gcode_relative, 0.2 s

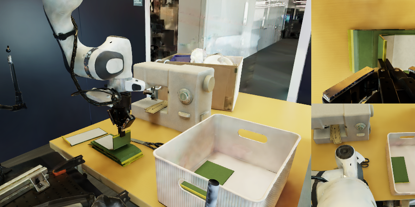R 501 106 96, -2 0 -100, -9 100 0, 4. Camera 73 -566 493, 63 70 -33, 75 -66 0

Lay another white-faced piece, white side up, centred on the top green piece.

G91 G1 X0.0 Y0.0 Z0.0 A0.0 B0.0 C0.0 S0.0
